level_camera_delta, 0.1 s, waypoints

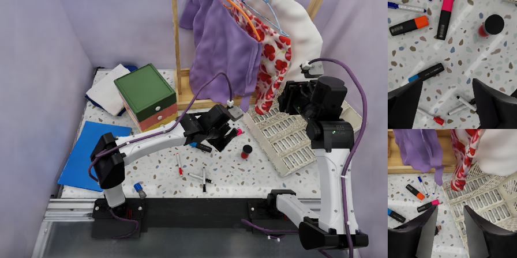R 303 602 459, -9 42 91, 100 3 8, 40. L 96 795 411, 48 76 44, 66 2 -75, 73. Camera 968, 0 87 49, 100 0 0

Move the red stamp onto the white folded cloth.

R500500500500500500501 L532498496500510501499
